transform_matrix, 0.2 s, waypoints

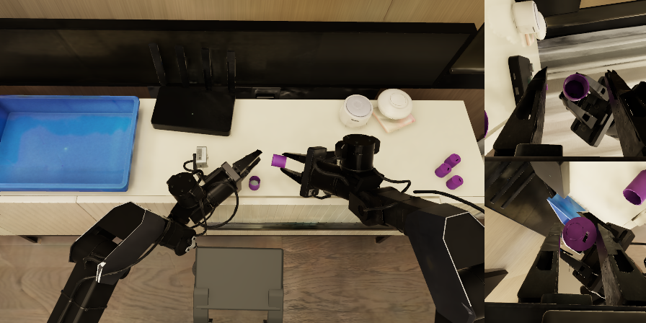R 513 -101 116, 51 70 -50, -76 10 -65, 27. L 525 -32 112, 67 -74 11, -14 2 99, 46. Camera 150 1 854, 44 0 -90, 3 -100 2
right matrix: 0.406 -0.755 0.515 0.513 -0.708 0.096 0.700 -0.101 -0.578 -0.649 -0.495 0.116; gripper: 0.027
left matrix: 0.731 -0.144 0.667 0.525 0.676 0.019 -0.737 -0.032 0.093 0.989 0.111 0.112; gripper: 0.046

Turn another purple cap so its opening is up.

right matrix: 0.412 -0.749 0.519 0.514 -0.703 0.101 0.704 -0.100 -0.580 -0.655 -0.485 0.119; gripper: 0.020
left matrix: 0.733 -0.138 0.667 0.524 0.675 0.024 -0.737 -0.034 0.085 0.990 0.111 0.113
